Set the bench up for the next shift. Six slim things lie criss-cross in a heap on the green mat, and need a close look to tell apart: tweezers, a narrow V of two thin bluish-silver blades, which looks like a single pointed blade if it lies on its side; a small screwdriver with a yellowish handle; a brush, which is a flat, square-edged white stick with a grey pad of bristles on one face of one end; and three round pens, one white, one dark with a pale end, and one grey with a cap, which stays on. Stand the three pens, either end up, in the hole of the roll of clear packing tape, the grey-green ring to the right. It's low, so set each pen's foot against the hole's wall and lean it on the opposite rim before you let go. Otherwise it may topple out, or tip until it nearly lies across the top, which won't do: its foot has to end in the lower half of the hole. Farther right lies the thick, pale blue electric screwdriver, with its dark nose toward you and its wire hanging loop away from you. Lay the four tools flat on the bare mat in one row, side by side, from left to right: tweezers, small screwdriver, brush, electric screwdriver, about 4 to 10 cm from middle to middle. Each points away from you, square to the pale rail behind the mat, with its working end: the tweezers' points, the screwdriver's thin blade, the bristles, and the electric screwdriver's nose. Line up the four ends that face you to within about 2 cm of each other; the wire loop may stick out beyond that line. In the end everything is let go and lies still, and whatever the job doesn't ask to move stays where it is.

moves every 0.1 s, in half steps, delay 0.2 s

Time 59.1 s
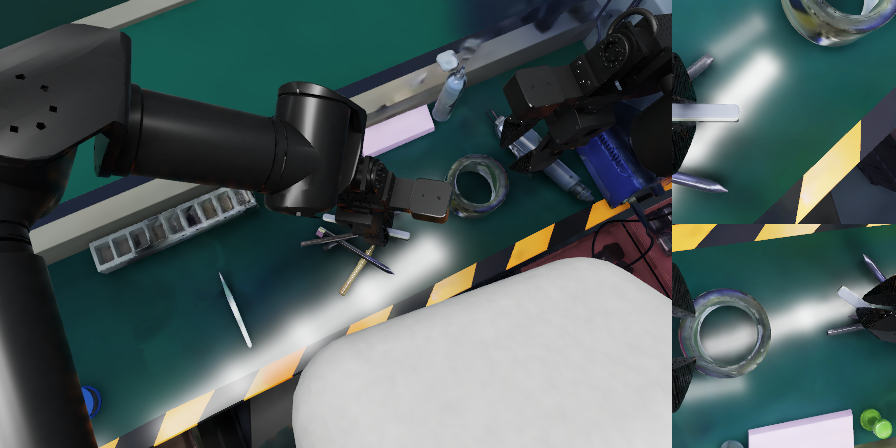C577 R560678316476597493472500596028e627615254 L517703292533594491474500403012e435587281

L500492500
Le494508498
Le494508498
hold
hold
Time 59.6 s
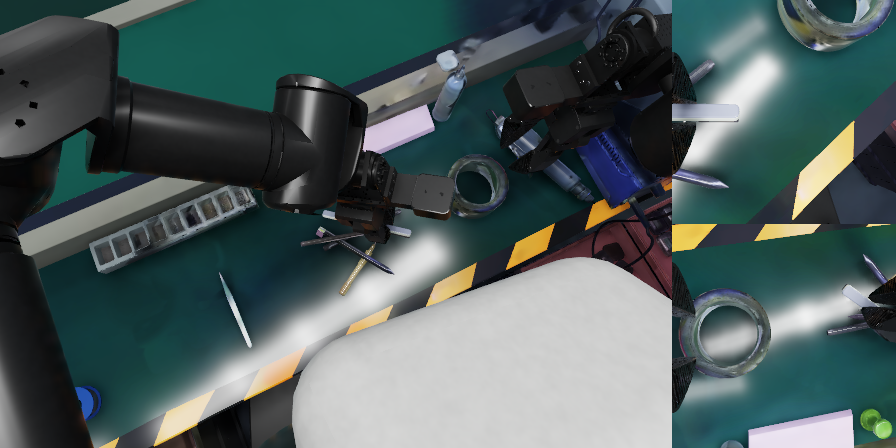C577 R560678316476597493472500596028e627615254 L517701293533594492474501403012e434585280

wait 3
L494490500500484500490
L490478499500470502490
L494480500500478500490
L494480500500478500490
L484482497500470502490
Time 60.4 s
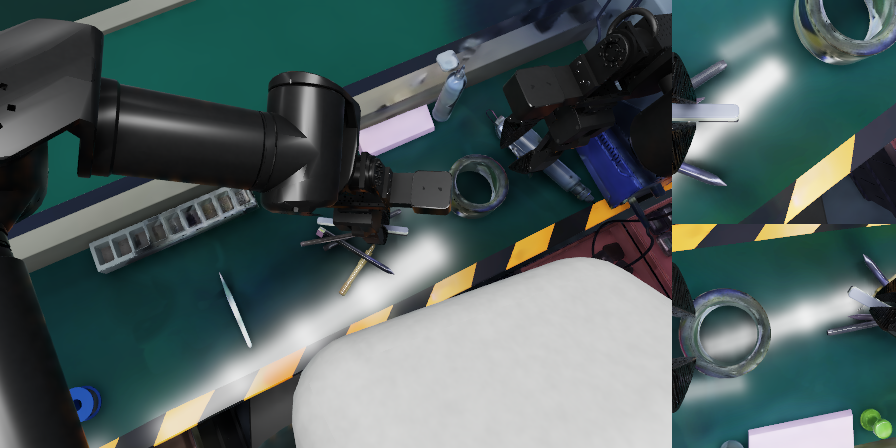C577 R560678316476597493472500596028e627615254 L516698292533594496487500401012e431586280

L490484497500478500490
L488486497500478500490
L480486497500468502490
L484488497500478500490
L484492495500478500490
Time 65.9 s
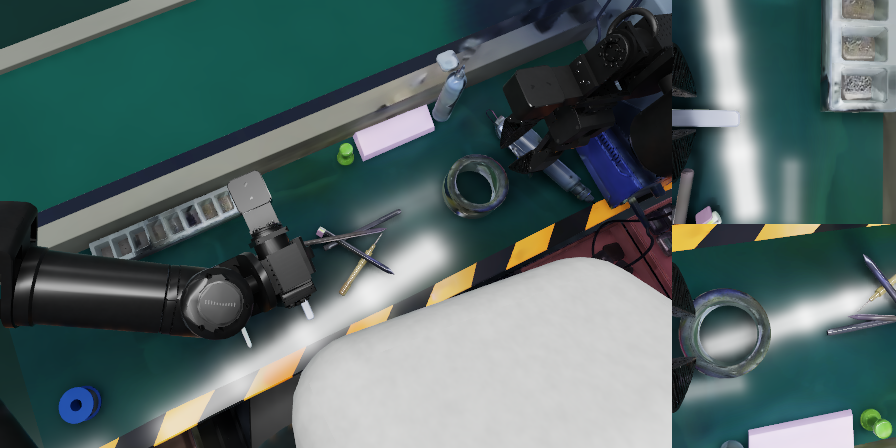C577 R560678316476597493472500596028e627615254 L473711282490597521591500541023e404612256

L500488502
L500476502
L502470502
L500470500496500498500
L500470498492500496500
L500470502492500494500e488462503
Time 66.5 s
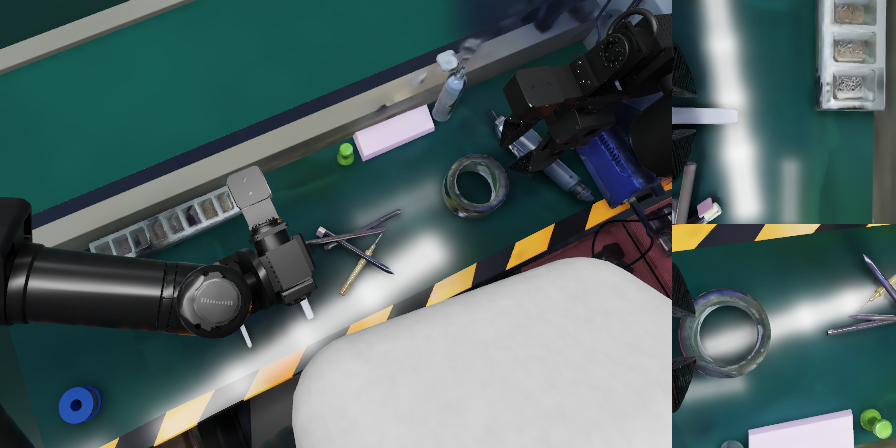C577 R560678316476597493472500596028e627615254 L473706282490598519591501541023e403610256

L500480504e494472506
L496492504
L498502496
L500502496
L500502496
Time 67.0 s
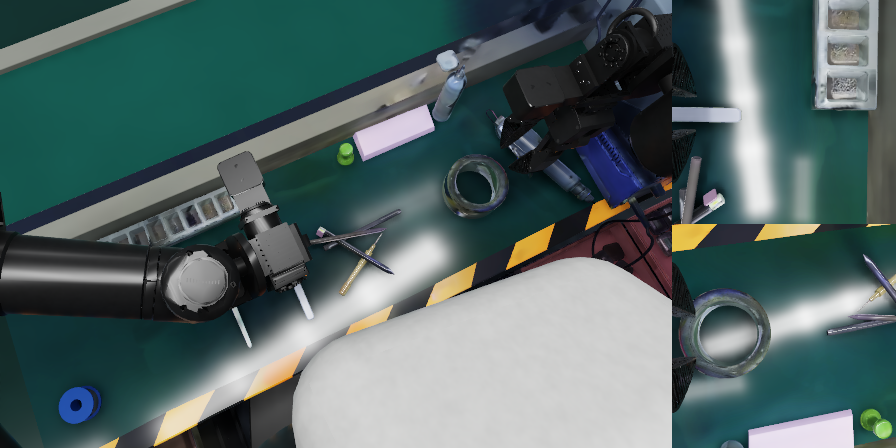C577 R560678316476597493472500596028e627615254 L473702283493598516591500541023e399604254

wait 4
L472488491500502502500e481482487
L426462468500502504500e443446447
L403438447e419426410
L431444448500496498500e435442412
L471472472e470472454
L492492494
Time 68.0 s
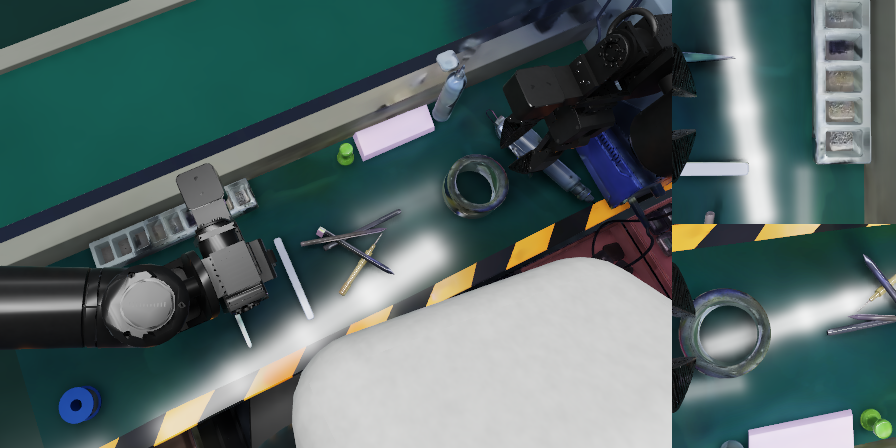C577 R560678316476597493472500596028e627615254 L459693273492599515591501541023e391596246

hold
hold
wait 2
R482510497500500504500e494508502
R429538488497500510500e473532511
R362570467495502518500e443564521
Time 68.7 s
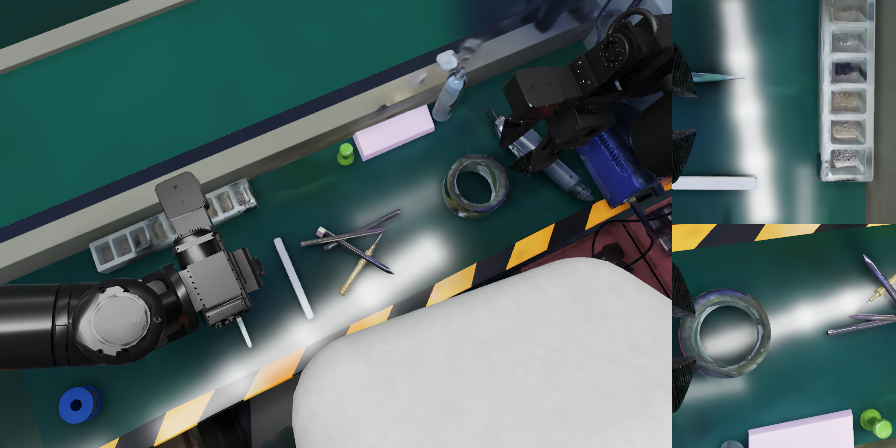C577 R559678316476597493472500596028e624618254 L458693272493599515591500541023e388593241

R307590438491502524500e415586522
R280588412489502523500e397592517
R277574398491500522500e385588510
R299552395493500520500e390574498
R341532406493500514500e408556493
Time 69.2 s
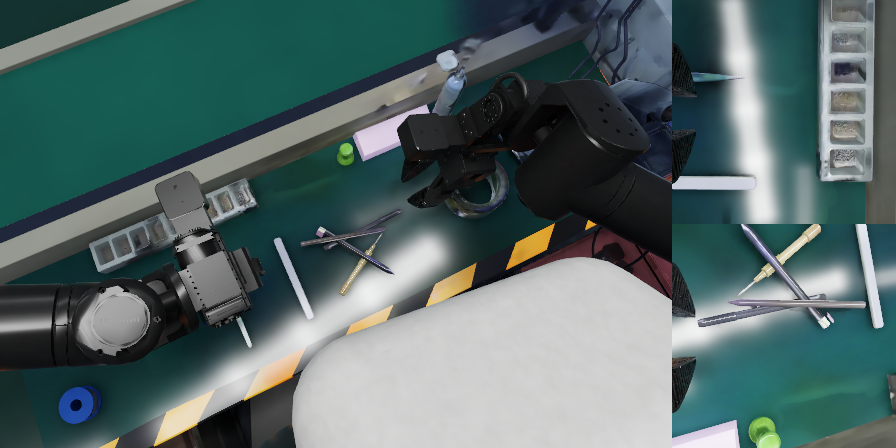C577 R513697302458590490475499597028e607633258 L458693273493599515591500541023e388593241

R403516435496500508500e440532493
R461508472e476512497
R494504494
hold
hold
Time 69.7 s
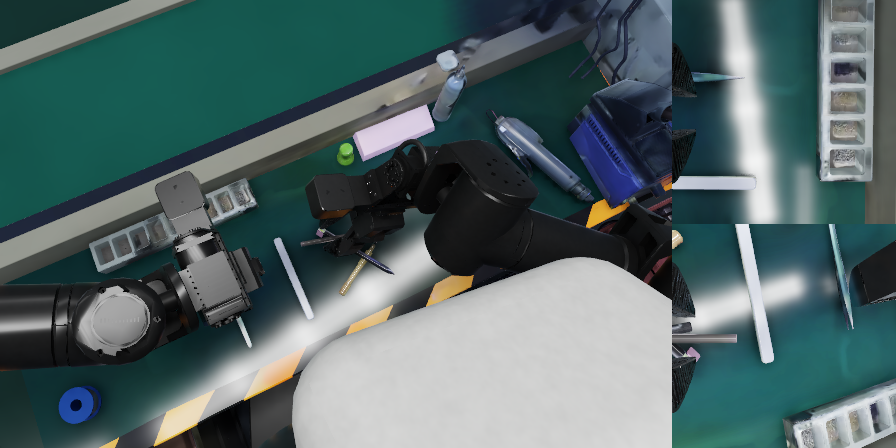C577 R490701289452587488476500597028e592643257 L458693273493599516591500541023e388593241

hold
R492516500500500500494
R484528499500502500494
R484532495
R486528493
R492520496
R494512496
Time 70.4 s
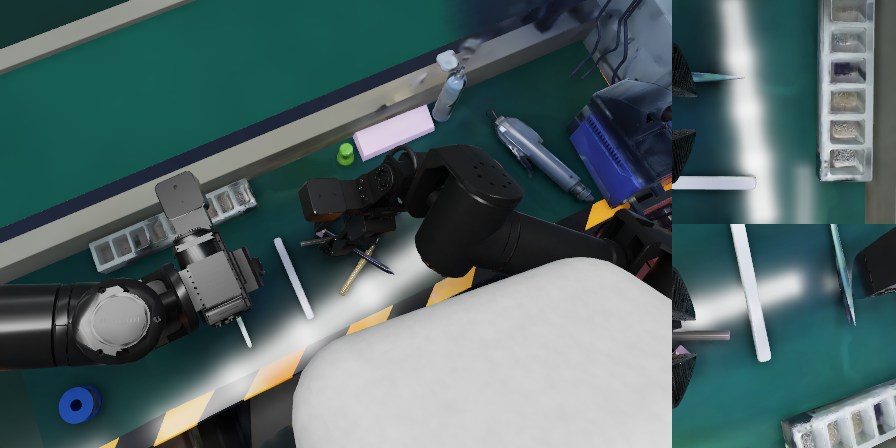C577 R488705290451587489477500597023e590644257 L458693273493599516591500541023e388593241

R498506498500500500477
R498504498500500500477
R500502498500500500484
R500502498500500500494
R500502498500500500494
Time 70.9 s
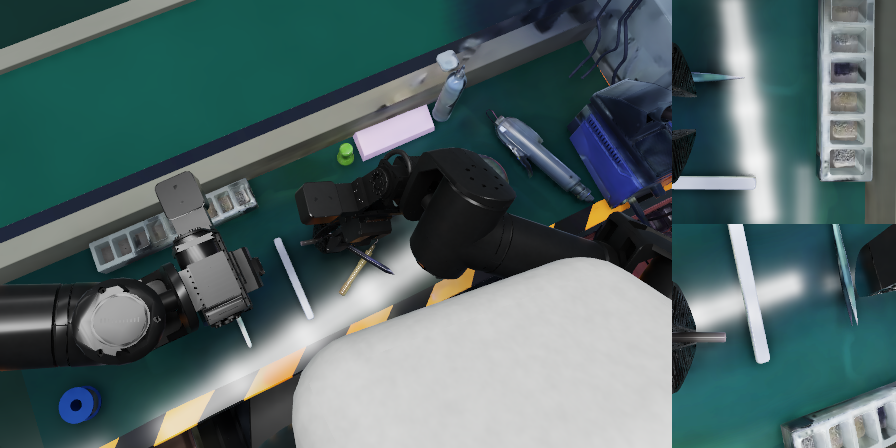C577 R487707289452587489477500597006e589644256 L458693273493599516591500541023e388593241

R500502498500500500494
R500490500
R500476500
R500462502
R500454504
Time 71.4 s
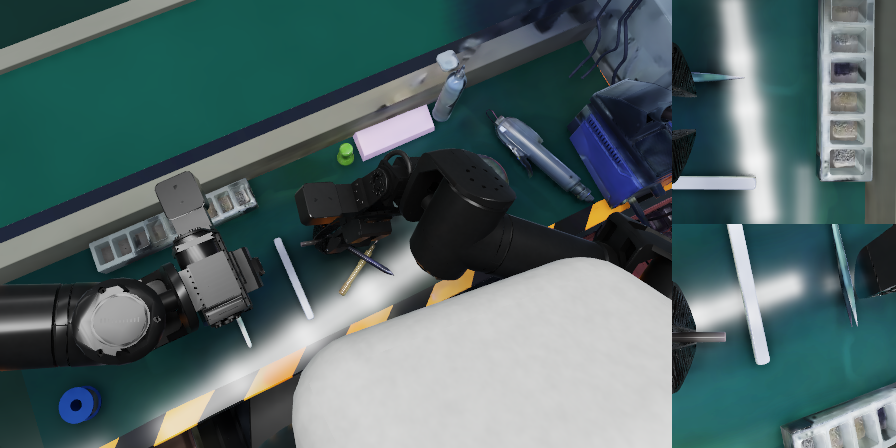C577 R487706288452587488477501597006e589644257 L458693273493599516591500541023e388593241

R500468506
R500486506
R502496504
R502496504
R500498502
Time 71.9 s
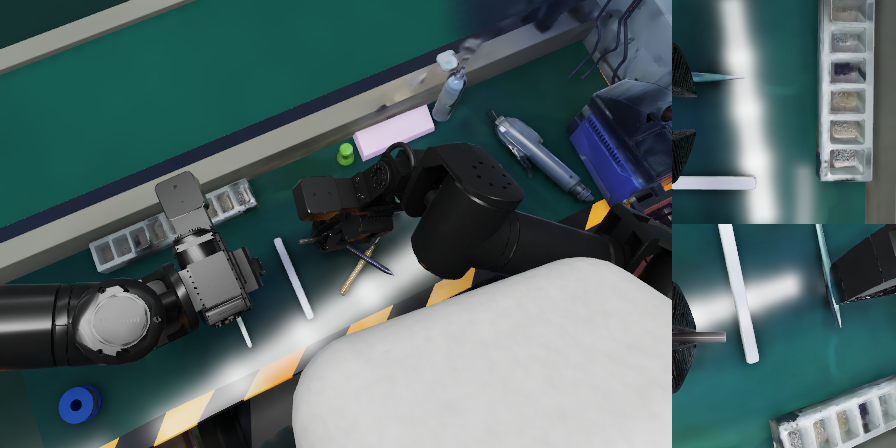C577 R487700289452587488477500597006e589643258 L458693273493599516591500541023e388593241

hold
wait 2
R521482517500514504494
R542464534498530508494
R554462543497538512494
R550468539499536512494
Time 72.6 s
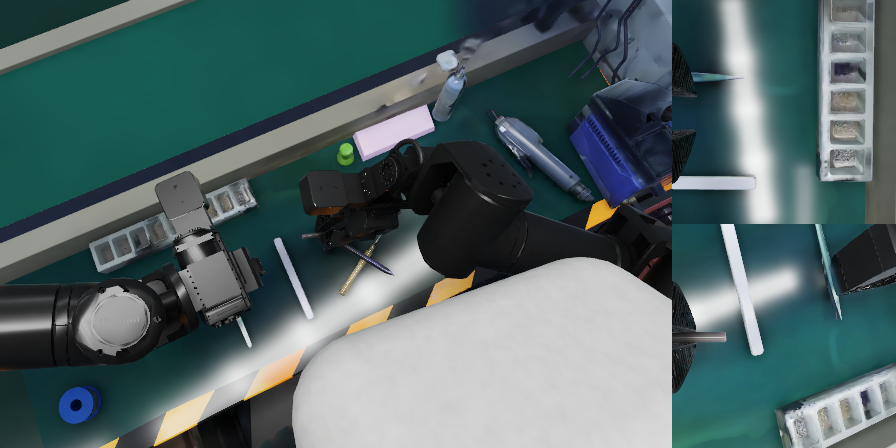C577 R490697291450586492484500599006e591643257 L458693273493599516591500541023e388593241

R535484522500524508494
R535484524500524508494
R544482532499530510494
R537486528500522506494
R537488526500524506494
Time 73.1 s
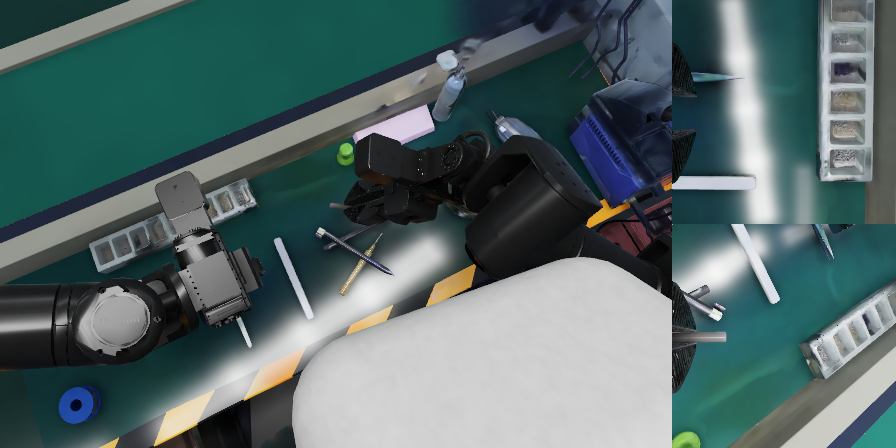C577 R502690302442581509514499599006e598646246 L458693273493599516591500541023e388593241

R544482534501530510494
R535488524500524508494
R537490524500524508494
R544486534501530510494
R539492526502524506494
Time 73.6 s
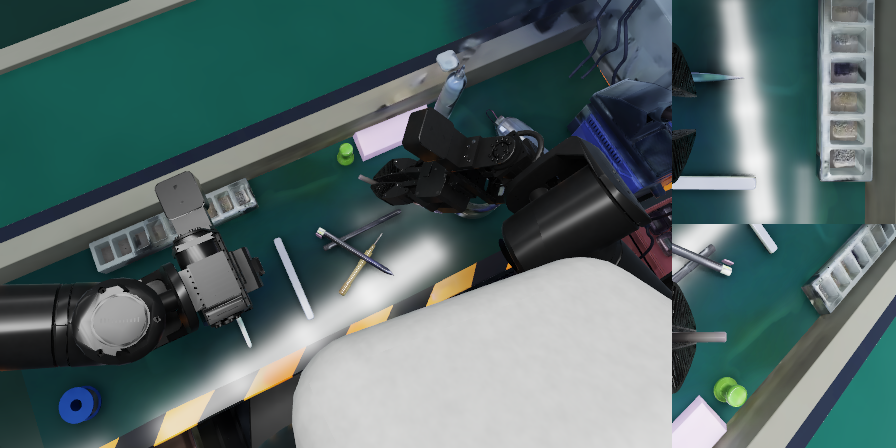C577 R511686310440577523534499594006e599649237 L458693273493599516591500541023e388593241

R537492526502524506494
R546490534504530508494
R539494526502524506494
R541498524502524506494
R550494537506530508494
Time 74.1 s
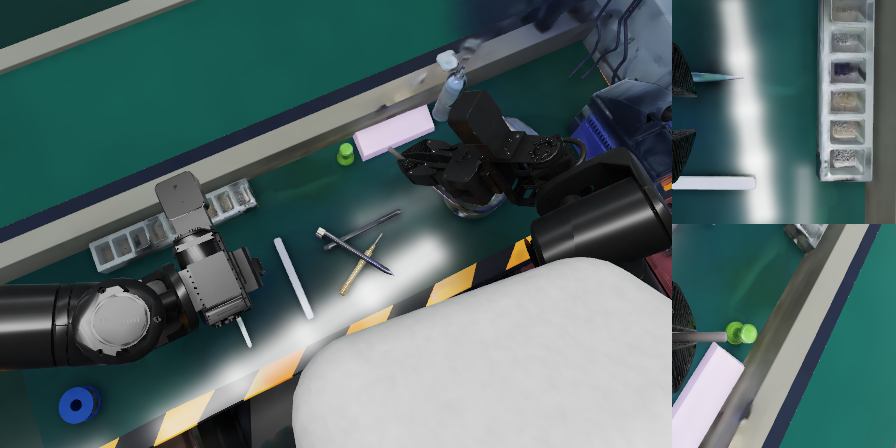C577 R522683318443573538556500583006e596653228 L458693273493599516591500541023e388593241

R539498526504522506494
R541502524504524506494
R552502535506530506494
R541504522504524506494
R541514520504524506494
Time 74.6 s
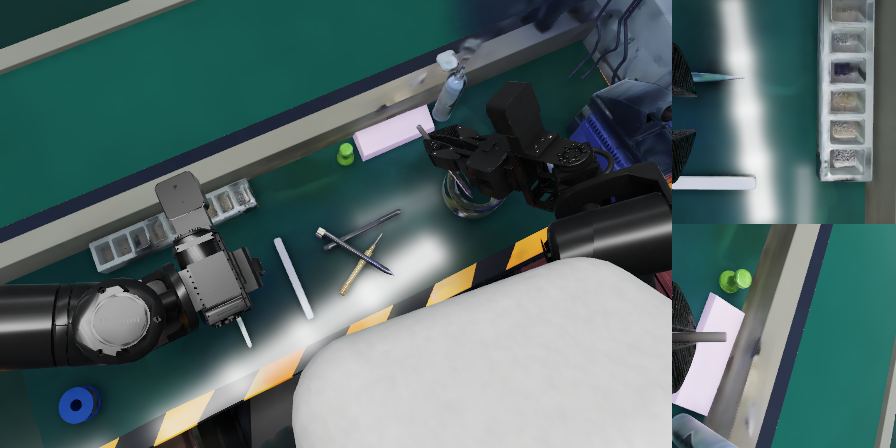C577 R534682327450567555574499568006e590656220 L458693273493599516591500541023e388593241

R553522525506530506494
R543522516502524504494
R534540500502524504494
R536554498508532504494
R525556485500524504494e487496443
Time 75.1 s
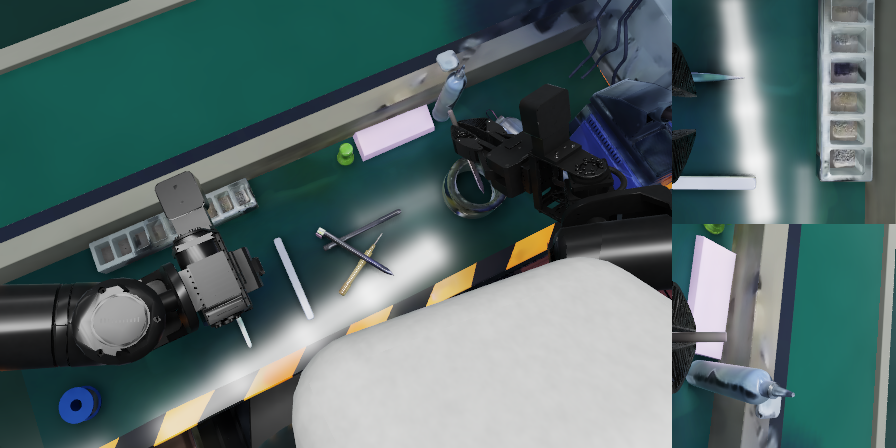C577 R544684332460562567585499552006e583657212 L458693273493599516591500541023e388593241

R509542480496508502494e527492475
R507526488
R503526488
R502518492
R502508496500500502514e526496499
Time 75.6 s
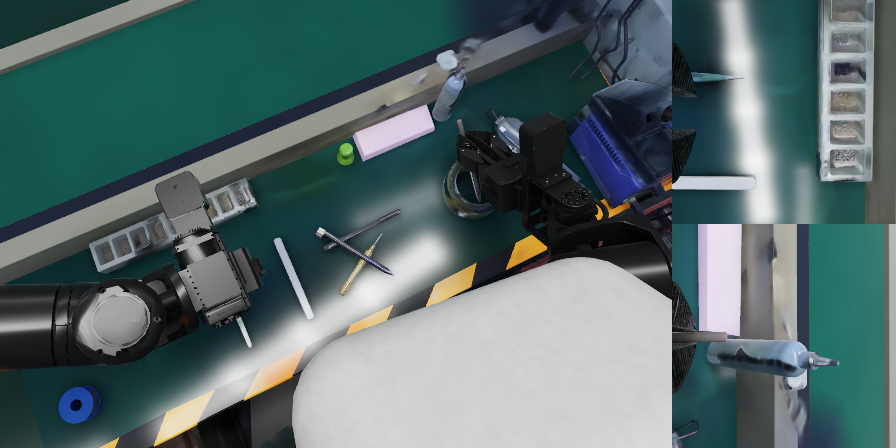C577 R548694330467560573591499541006e581657203 L458693273493599516591500541023e388593241

R500506496500500502512e526496499
R504508496498500498510
R498506498
R498504498
hold
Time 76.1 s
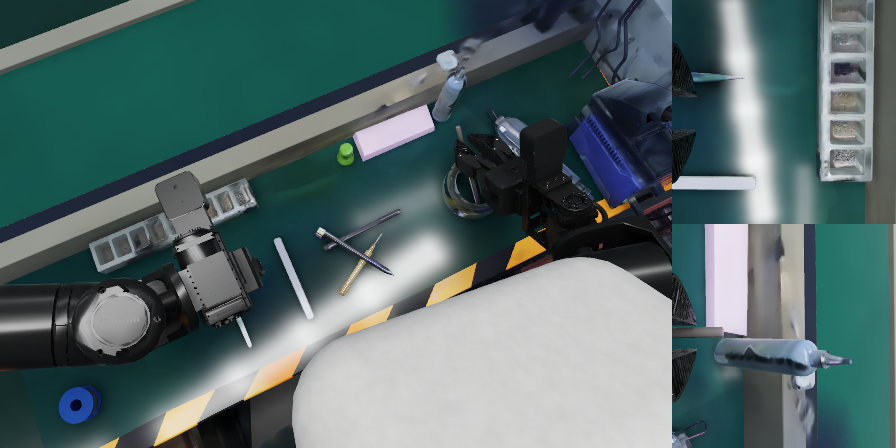C577 R548695330468561573591500541017e584656202 L458693273493599516591500541023e388593241

hold
R500484500
R500464500
R498434504488500493510
R500422504475500487510e517504639
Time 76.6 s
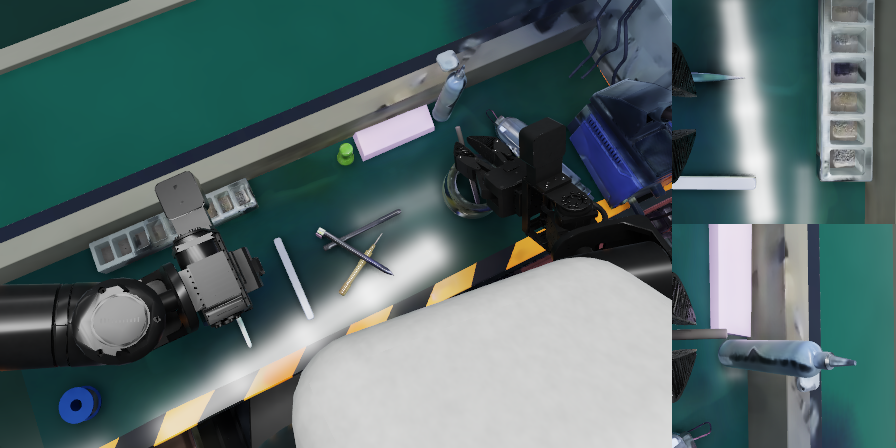C577 R548693329468562572591500541017e584656206 L458693273493599516591500541023e388593241

R493424520490498493507e514500607
R497456522
hold
hold
hold
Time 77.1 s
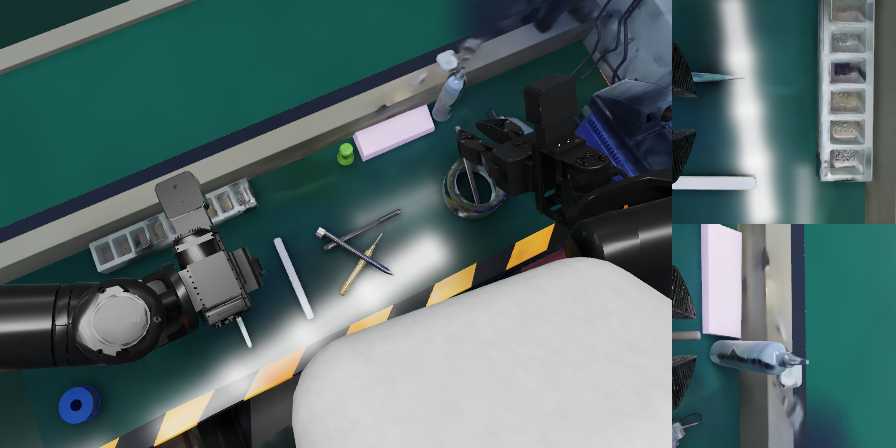C577 R548683330471571564591500541026e586657220 L458693273493599516591500541023e388593241

R496498500500498498500e504498504
R478496499502492498500e510498509
R450494495504484498500e517494513
R428496490504478496500e523492519
R415498480504474494500e531490526
R406502467504470494500e537486528
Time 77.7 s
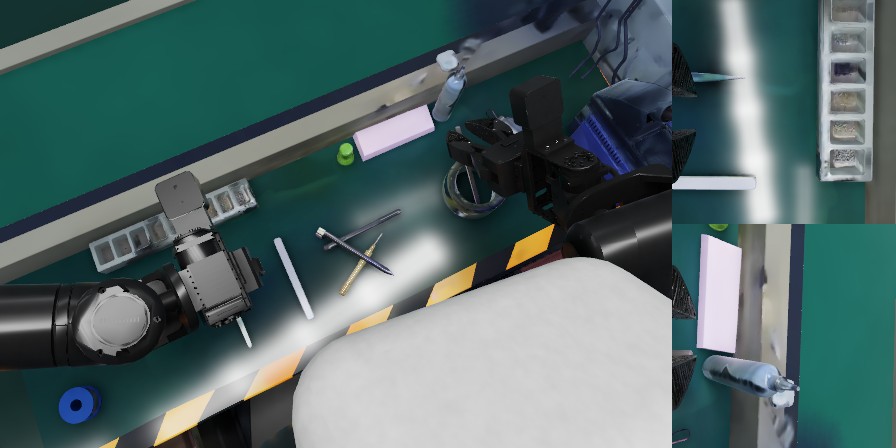C577 R540682329466570563587498549026e590656223 L458693273493599516591500541023e388593241

R404512451502468492500e541482528
R409522435498466492500e542480530
R418532420496468492500e544476530
R439540409492472492500e547472526
R457548398489474489500e547472526
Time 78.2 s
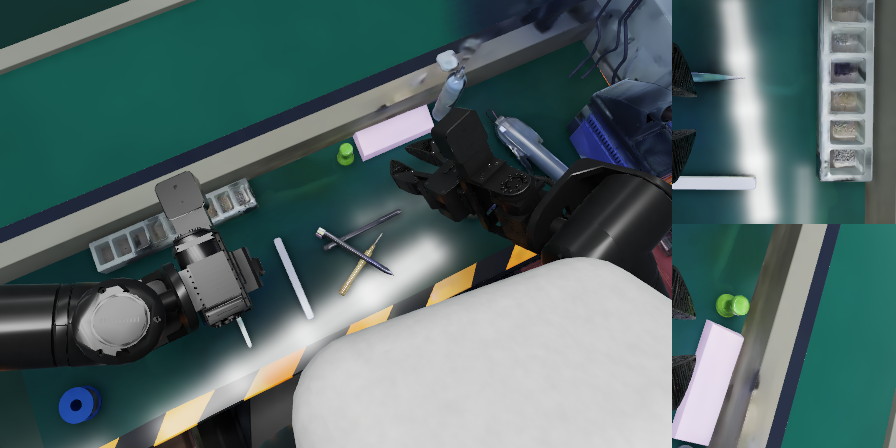C577 R517686315455572552570493571026e600651230 L458693273493599516591500541023e388593241

R477550399487478489500e543470524
R493552400485482489500e541470520
R509550406485486487500e537472518
R518544419485490487500e531474516
R522536433487494489500e525478511
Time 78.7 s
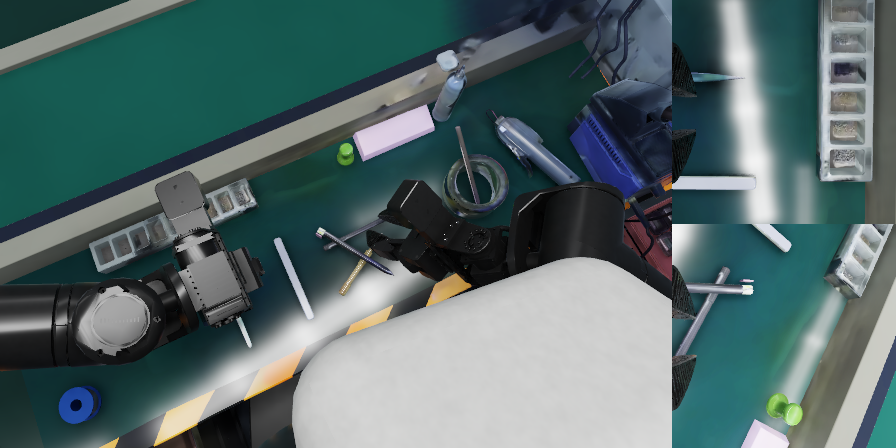C577 R512698289454582534556497583026e610644235 L458693273493599516591500541023e388593241

R521526451490496491500e520482507
R512516469494498496500e512490503
R505506490e504496500
hold
hold
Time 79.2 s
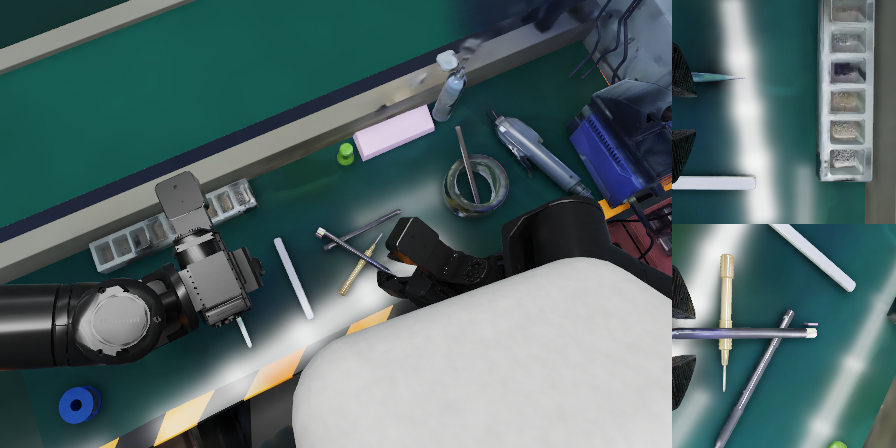C577 R515704278458587526553500585026e614640237 L458693273493599516591500541023e388593241

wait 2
R492514502
R484528505
R482530501
R484526505
R490516503e495498516
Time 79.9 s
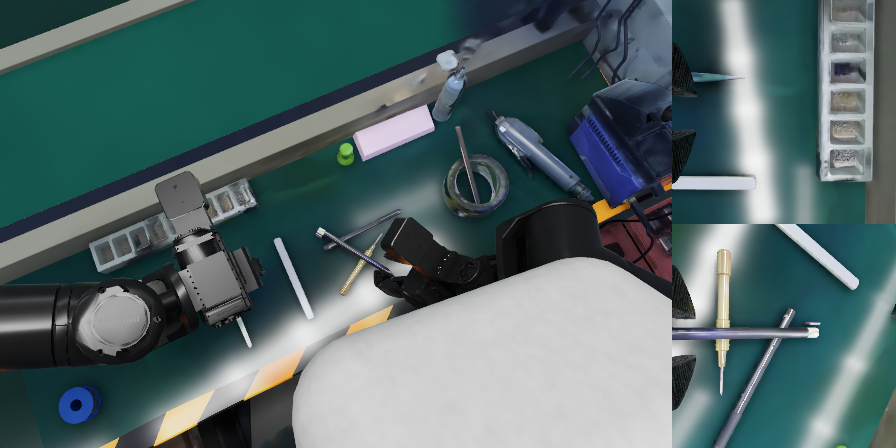C577 R513708279458587527553500584026e613641238 L458693273493599516591500541023e388593241

R492508502e499494516
R498504502500498498474
R500502500500498500474
R498500500500498500482
R500500500500500500492
